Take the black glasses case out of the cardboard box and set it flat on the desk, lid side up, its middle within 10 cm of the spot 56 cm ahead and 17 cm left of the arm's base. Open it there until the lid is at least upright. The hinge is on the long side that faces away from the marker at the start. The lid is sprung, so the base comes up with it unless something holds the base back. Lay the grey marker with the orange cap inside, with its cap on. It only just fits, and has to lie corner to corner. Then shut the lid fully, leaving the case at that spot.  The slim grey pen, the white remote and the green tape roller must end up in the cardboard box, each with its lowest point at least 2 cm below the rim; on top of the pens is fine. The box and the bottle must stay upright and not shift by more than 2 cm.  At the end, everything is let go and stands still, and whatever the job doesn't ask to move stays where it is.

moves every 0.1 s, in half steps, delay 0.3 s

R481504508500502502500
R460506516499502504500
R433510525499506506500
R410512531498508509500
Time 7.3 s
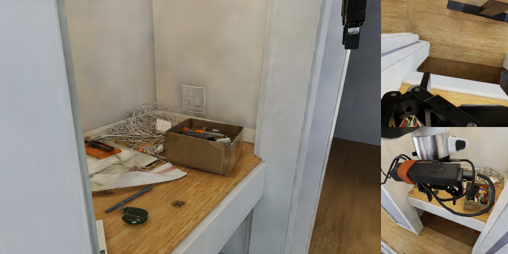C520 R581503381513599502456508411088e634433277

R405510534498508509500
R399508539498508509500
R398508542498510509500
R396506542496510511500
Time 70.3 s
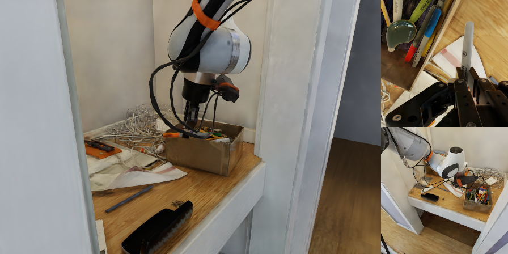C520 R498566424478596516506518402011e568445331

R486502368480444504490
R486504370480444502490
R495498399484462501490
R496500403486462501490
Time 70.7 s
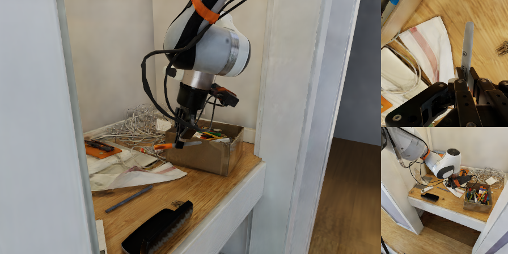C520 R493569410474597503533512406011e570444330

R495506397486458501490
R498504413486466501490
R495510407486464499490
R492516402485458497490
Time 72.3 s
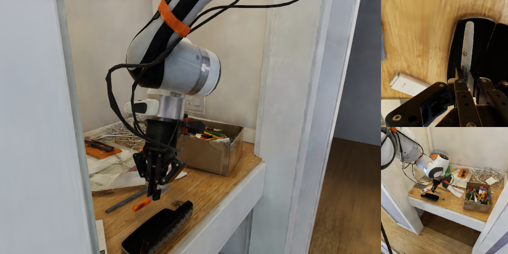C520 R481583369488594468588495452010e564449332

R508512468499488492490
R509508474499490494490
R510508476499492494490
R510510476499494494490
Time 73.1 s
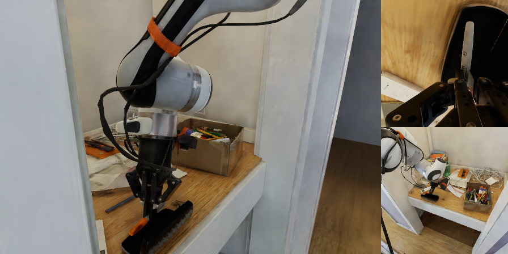C520 R480590363492593465592493461010e560453334

R505500481
R505496483
R505494483
R507492482
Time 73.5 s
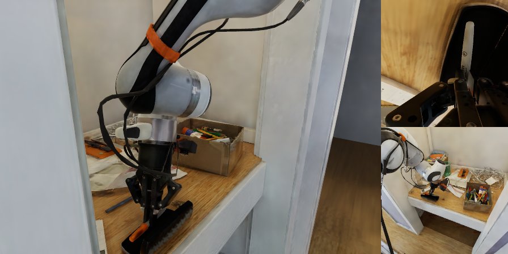C520 R480593362493593464592492461010e559454334

R507492482
R507492484
R510494488
R513494493
R514492499
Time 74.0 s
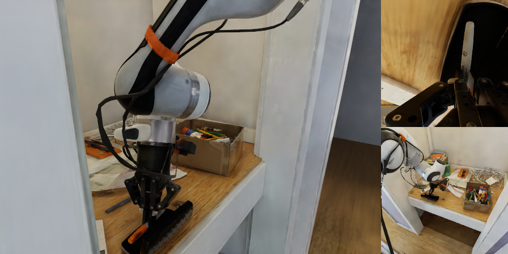C520 R480593361493593464592492462010e559454334

R513492502
R509492502
R504496499
hold
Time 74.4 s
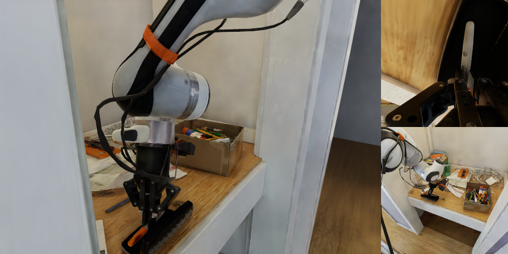C520 R480593360494593465592492463011e559454333

hold
hold
hold
hold
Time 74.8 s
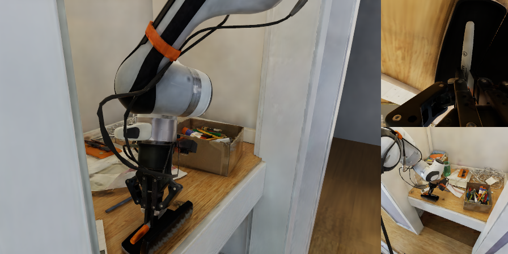C520 R481592360494594465592492462011e559453332

hold
R498514502
R498524502
R498532502
R496536503
R495532505
R493524507
R494516511
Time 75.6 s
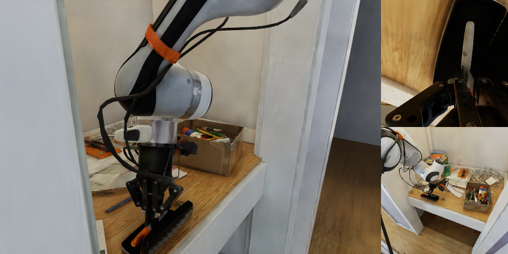C520 R482593360495593465592491462011e559453333

R495510517
R496508521
R497506525
R494506521
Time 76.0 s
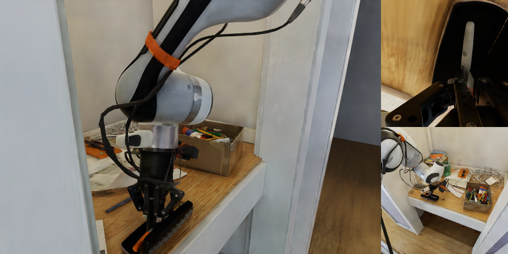C520 R482596360495593465592491462011e558454333

R492506522
R492506520
R493508518502500500490
R493510516504500499490
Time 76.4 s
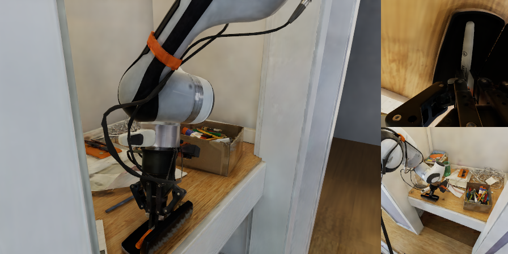C520 R483596361495594465592491462011e558454333

R494514513507500497490
R492516514511500496490
R492518512513500495490
R494518509513500495490
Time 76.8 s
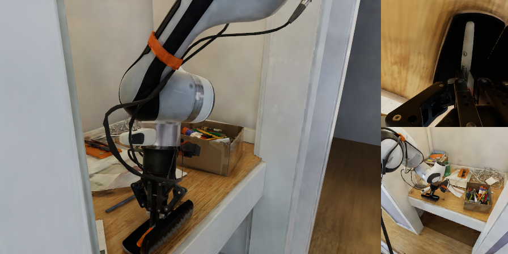C520 R484596363495594466592491462011e558454333

R495518507511502496490
R497516505509502496490
R499514504507502497490
R499512504
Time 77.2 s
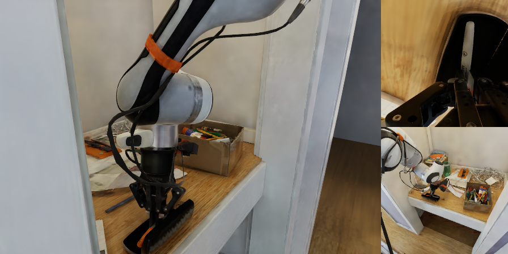C520 R483596364497596471593492463011e558454332

R499510506
R497510507
R497510505
R498508502
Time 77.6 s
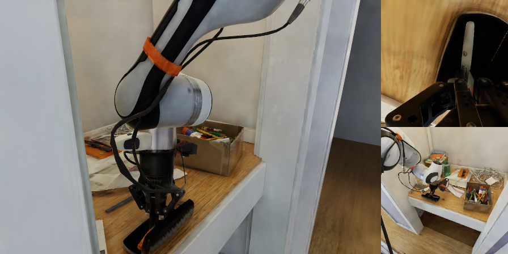C520 R483597364499597474593491463011e557455331

R498506500
R498504500
hold
hold
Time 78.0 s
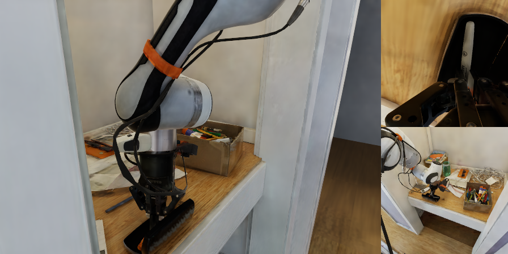C520 R483598364499597475592491462011e556455331

hold
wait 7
R498500500498500500514
hold
hold
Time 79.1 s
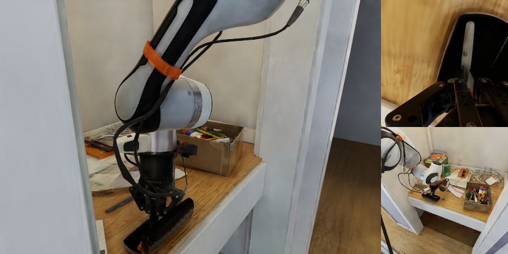C520 R483598364499597475592491462011e556455331

R500500500498500500496
R502504500498500500490
R502504498498500500492
hold
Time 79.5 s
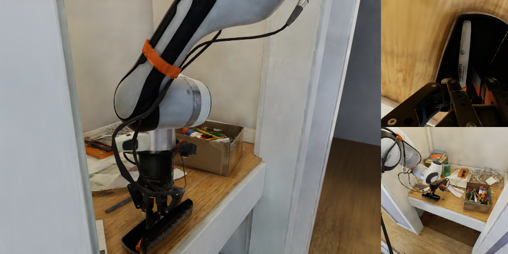C520 R483598365499597475592492462023e556455331

hold
hold
hold
hold
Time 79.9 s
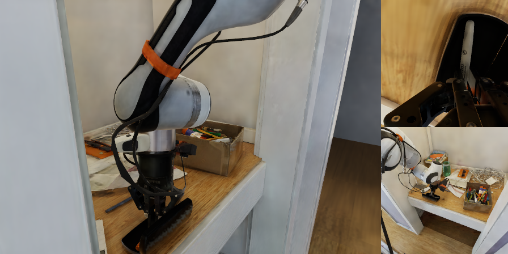C520 R483598365499597475592492462014e556455331

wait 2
R504492497
R504482497
R504464497
R504446497
R504414497
R502384498
R528374495501510504531
R554378494503522506531
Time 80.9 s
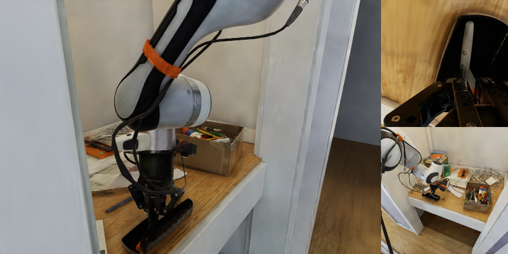C520 R483597365499597475592491462014e557454331

R585410488504532509529
R600438481502534510519
R598460482504534511510
R573484478504526509500
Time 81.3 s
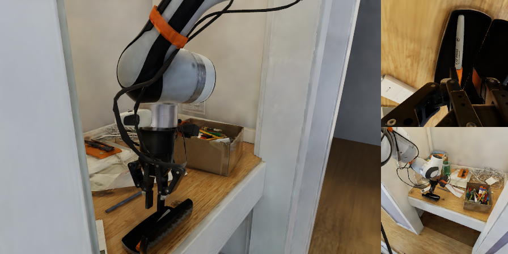C520 R484584366495597475590494458030e563448328

R549498477505518507500
R526504477505510507500
R513500481503506507500
R505498485503502506500
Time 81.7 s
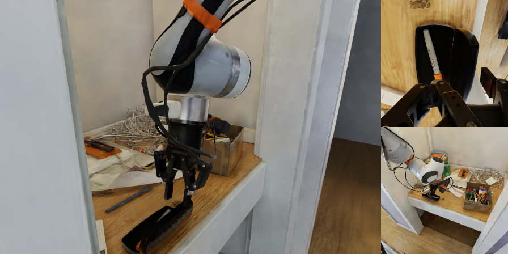C520 R496582366488597477583497444045e571441325

R500496490503502506500
R497498493
R495502493
R495506493
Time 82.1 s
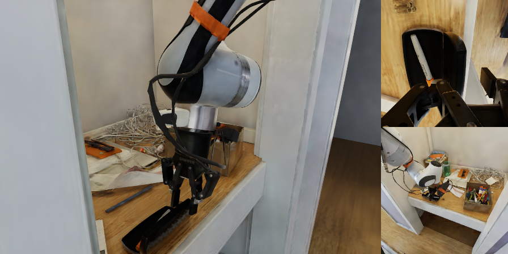C520 R499585364487597478581498442045e572440324

R495506493
R495502495
R495496497
R495490497
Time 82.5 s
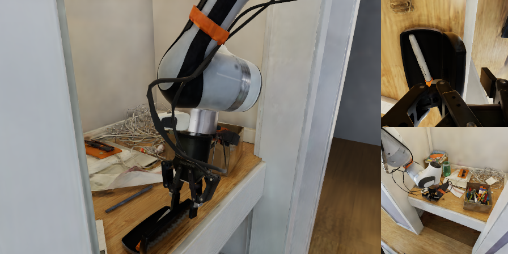C520 R498587363486597478581498441045e571441325

R496488499
R496486499
R498488498
R501488496
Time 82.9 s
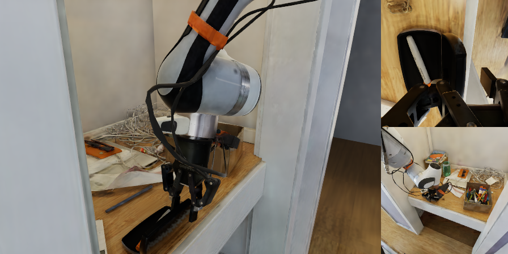C520 R498588362486597478581498441045e570441325

R503488495
R504490497
R504492497
R502496500
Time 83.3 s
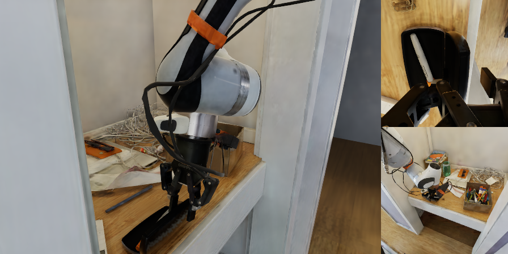C520 R497587363485597479581500441045e571441325

hold
hold
hold
hold
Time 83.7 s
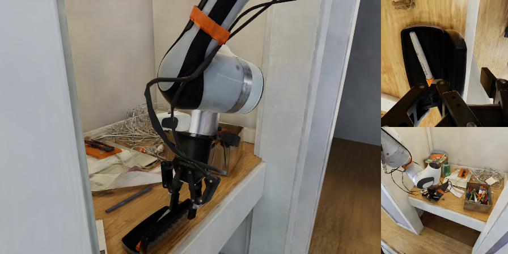C520 R498586362484597479581500441045e572440324

R496502501500500500460
R492502501500502500460
R492502501500502498460
R490502502498502498467
R487500505489502486477
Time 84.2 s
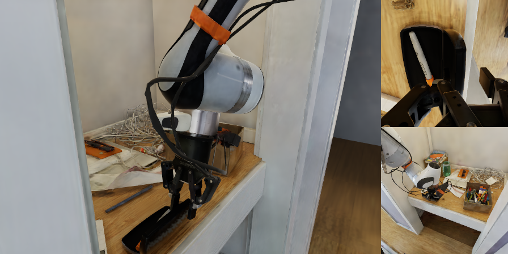C520 R498586362484597479581500441038e572440324

R481496510480502471485
R475496517472500460486
R471500530471500453486
R470510536470500449490
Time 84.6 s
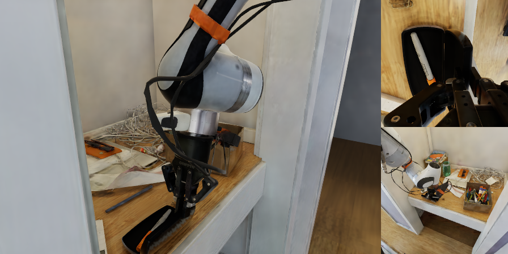C520 R498586361486596476581497441014e571441324

R471518540470500447490
R473524540471500444490
R473528542471498444490
R476530543473498442490
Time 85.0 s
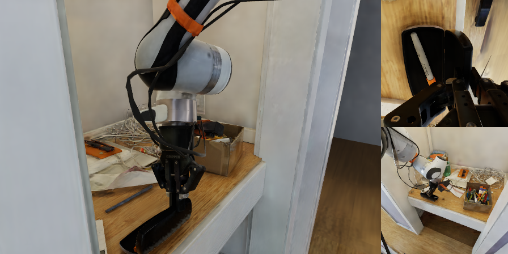C520 R495582361504592460578472444014e565447329

R476532543473496442490
R483532540484498456490
R487532539494498471490
R491530540502498479490
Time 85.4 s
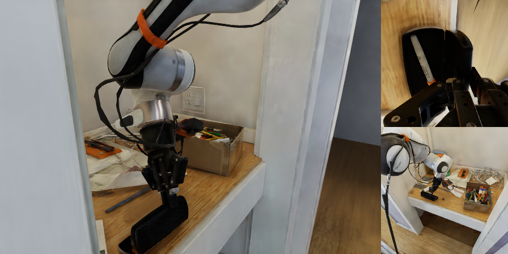C520 R492582362524580444569446452014e555462338

R493526540505498485490
R488538543508498488514
R486550545508498488511
R488554543508498488511
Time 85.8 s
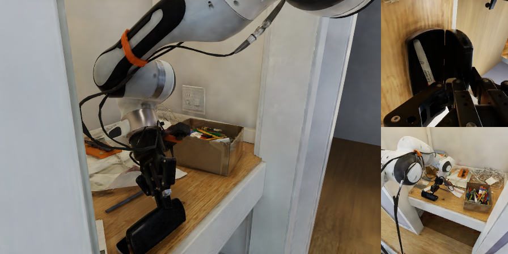C520 R489584364533572438563435458015e549477343

R494550536506498489500
R504538530506498487500
R507524525506498487500
R502508530506500489500
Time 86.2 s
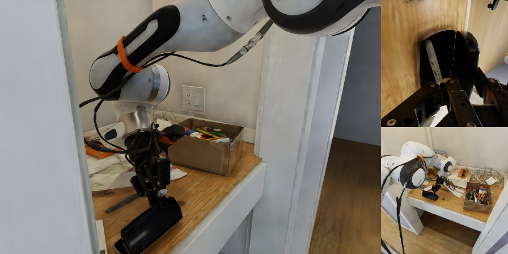C520 R485587367533572439563435457026e547483344

R496498533506500489500
R492494534506500489500
R497498529506500487500
R492498532506500487500
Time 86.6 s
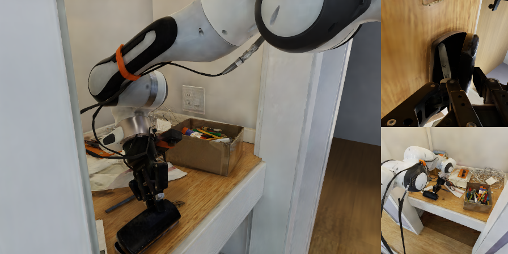C520 R484590368533572439563435458026e546489345

R484496536506500487500
R488502533506500489500
R495512527508500488500
R506520521508500488500
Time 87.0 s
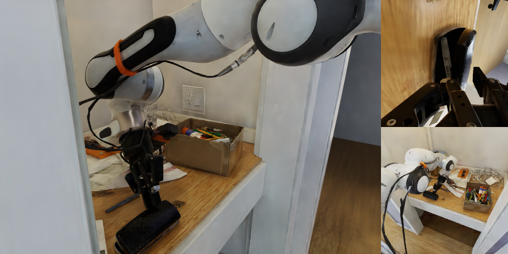C520 R481586371533572439563435458026e545493346

R511520516508502488500
R513518514508502488500
R514512512506502489500
R510508510505500493500
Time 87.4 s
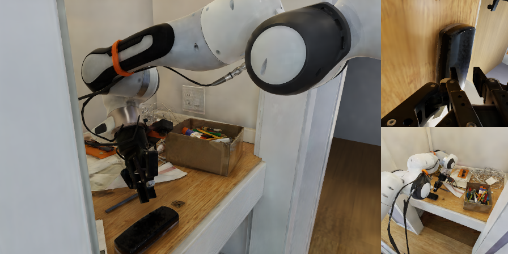C520 R478585373534572439563435458026e544502347

R500502510
R496496511
R493490507
R495490505
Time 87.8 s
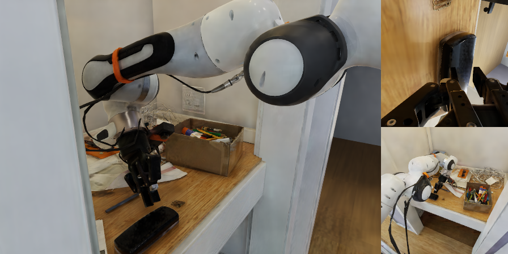C520 R481588373537571440560432457026e544506347

R496494501
hold
R502502498
R502504498
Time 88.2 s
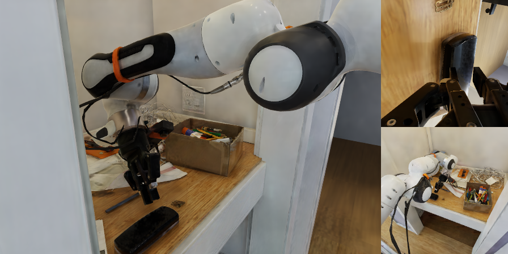C520 R480587375537572441560433456026e544508347

R502504498
hold
hold
hold
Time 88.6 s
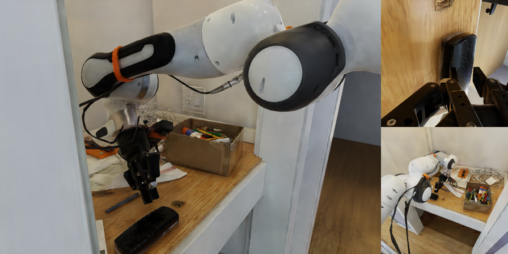C520 R480587375537572441560433456026e544508347

hold
R491496496507516503537
R482496491511532506537
R475490484516546507535
R479476473514554508525
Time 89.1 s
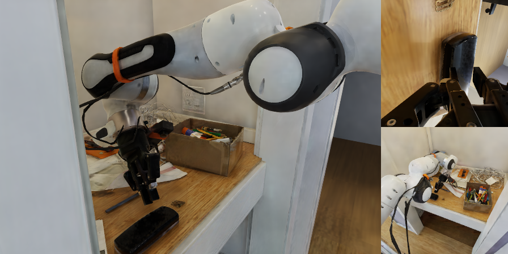C520 R480587375537572441560433456027e544507347

R488466468513556506516
R497466464513558504507
R502472465514558501500
R502476467516558501500
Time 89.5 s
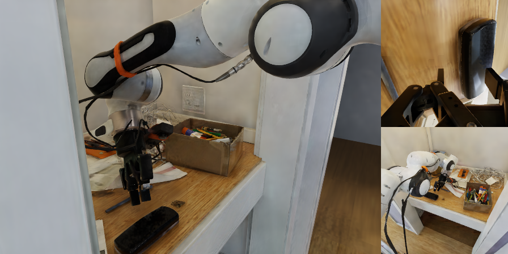C520 R473589376522579442554441440059e545494346

R502480469518558499500
R501480471520558498500
R499480474520558496500
R500480478522558496500
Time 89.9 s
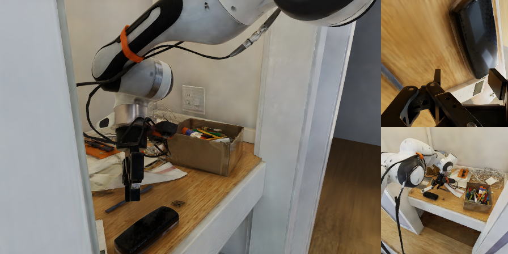C520 R468587373505583445536447423063e549478343

R499480482522558496500
R499480484521558494500
R499480486519558494500
R500482488519560492500
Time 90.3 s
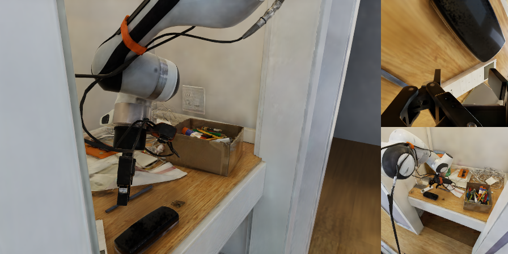C520 R464586369493588454514455412063e551467337

R498482490519560492500
R498482490519560490500
R498482490519558490500
R497482493518558488500
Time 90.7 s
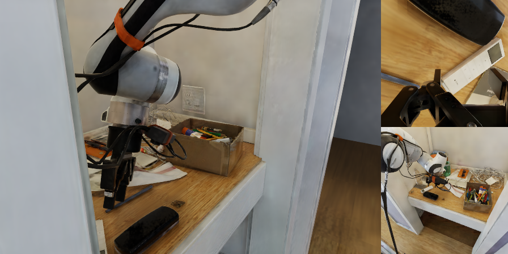C520 R460585367485593465488464408063e551460330

R497482496518558488500
R498482500518558486500
R500484502517558485500
R499484504517556483500
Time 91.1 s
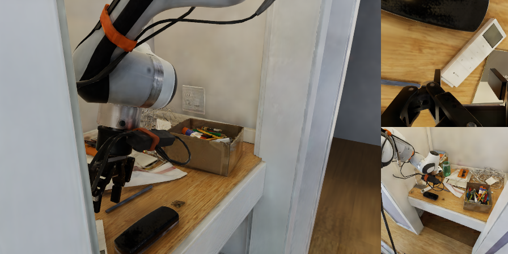C520 R456584364483596477462472412063e550457323

R497484505515556483500
R493484507515556483500
R496488513512542488500
R495490515510538488500
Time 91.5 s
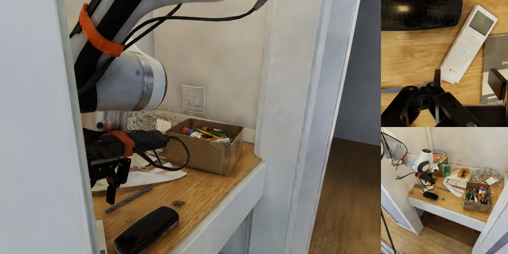C520 R452583361486598488438482424063e547456315

R497494517508536486500
R495496517507536484500
R493496516507536484500
R490496514505536485500
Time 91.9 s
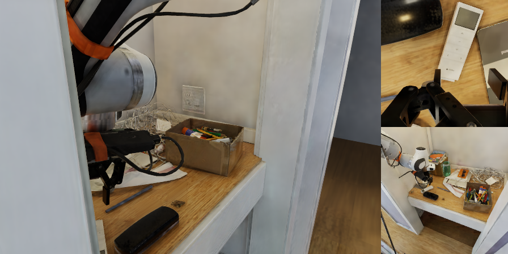C520 R450581359490599495422489438063e545456310

R488496512505536485500
R493496516506528489500
R495498519506518491500
R502498522505510493500
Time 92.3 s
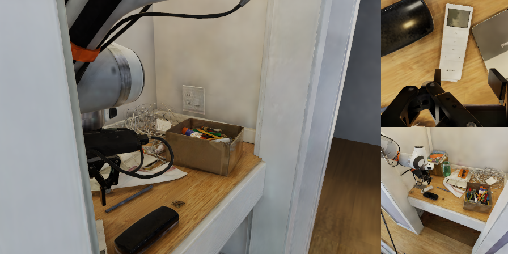C520 R449580358496600497412495452063e543459307

R506498521503506495500
R508496521503506495500
R508496521504506497500
R507496515
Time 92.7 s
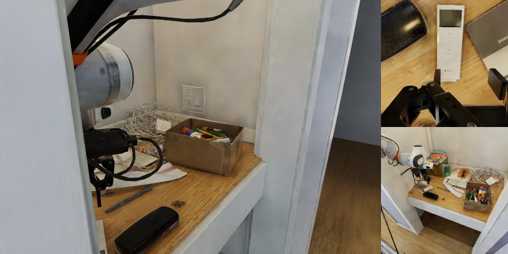C520 R447580357499600499409498459063e541461306

R503498507
hold
hold
hold
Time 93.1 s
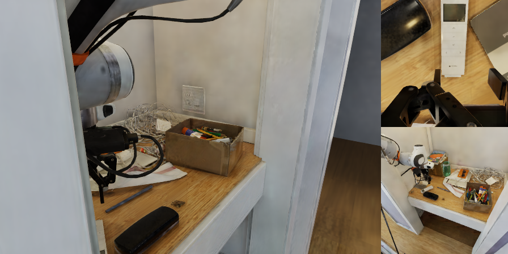C520 R448580360500600500408500461063e541461306

hold
hold
hold
hold
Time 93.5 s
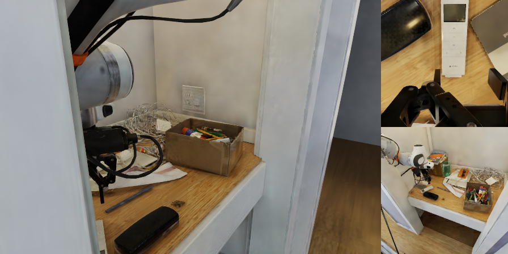C520 R448580360500600500408500461063e541461306

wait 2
R505526503
R507552507
R507552507
R503562506
R496560503
R492556500497500505500
R489550498497500507500
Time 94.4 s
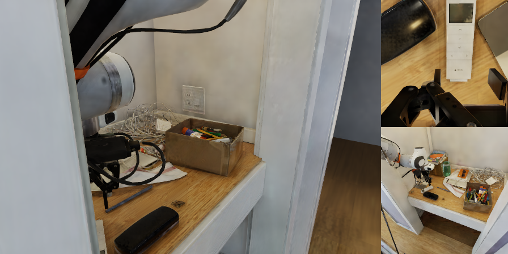C520 R450585361502600501408503461063e539464306

R487534498495500507500
R484526499496500509500
R483522497496500509500
R483522497496500509500
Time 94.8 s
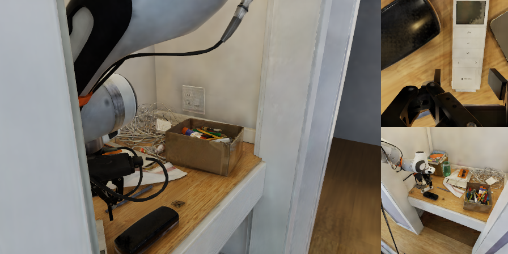C520 R451593361504600502408505461063e537467306

R483524495496500509500
R483526495496500509500
R483522495494500509500
R483520497494500509500
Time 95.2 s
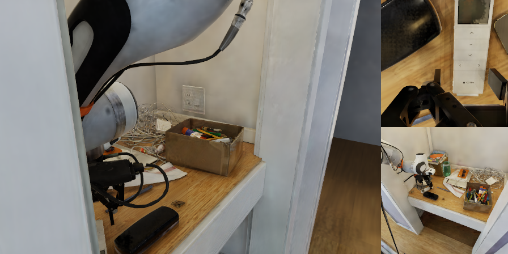C520 R451596361504600503408505461063e536469307

R483518497494500509500
R483512497494500509500
R485508495494500509500
R485506495496500509500
